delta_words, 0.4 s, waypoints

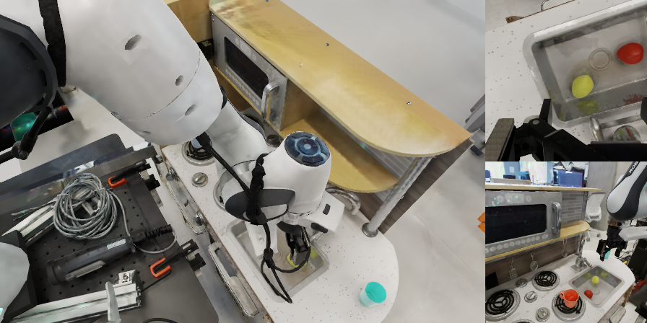R 101 714 291, 0 100 -2, -29 2 96, 88. Camera 912, 0 81 59, 100 0 0

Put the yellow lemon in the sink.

R right 13 up 2 away 4 tipaway 1 ccw 2 tipleft 1 close 1
